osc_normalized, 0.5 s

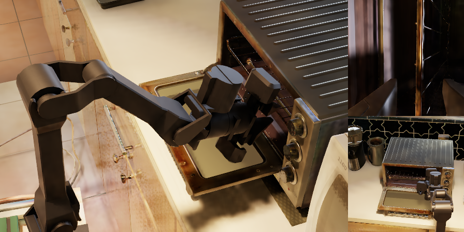R 451 130 154, 87 35 -35, 36 5 93, 29. Camera 73 -652 902, 17 73 -67, 97 -23 0

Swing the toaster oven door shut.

[-0.353, -0.039, 0.210, 0.000, 0.000, 0.000, 0.32]
